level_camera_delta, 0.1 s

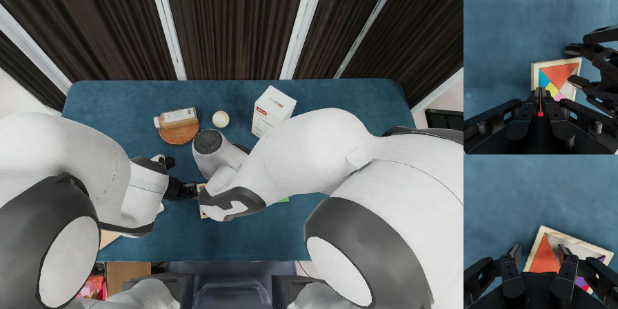R -39 838 254, 4 100 0, 52 -2 -85, 54. L -116 826 207, 60 80 0, 78 -59 19, 2. Camera 856, 0 92 40, 100 0 0

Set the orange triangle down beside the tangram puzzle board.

R487501505499500501499 L498527498497502502498
